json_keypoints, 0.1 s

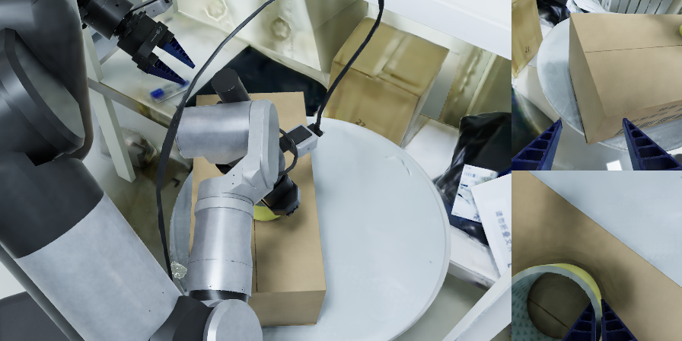R 315 -99 209, 38 14 -91, 35 -94 0, 7. L 245 267 219, 66 -54 -52, -54 -83 16, 60. Camera 111 -539 958, 20 56 -80, 94 -34 0
{"right": {"points": [269.0, -116.5, 318.4, 310.0, -86.3, 208.8, 319.5, -111.9, 208.8]}, "left": {"points": [164.9, 331.7, 281.5, 222.9, 234.2, 225.6, 266.1, 300.5, 212.4]}}

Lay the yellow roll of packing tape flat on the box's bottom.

{"right": {"points": [267.1, -115.5, 315.3, 309.1, -88.8, 205.7, 316.1, -107.5, 205.6]}, "left": {"points": [164.9, 331.7, 281.5, 222.8, 234.0, 225.5, 266.2, 300.5, 212.2]}}
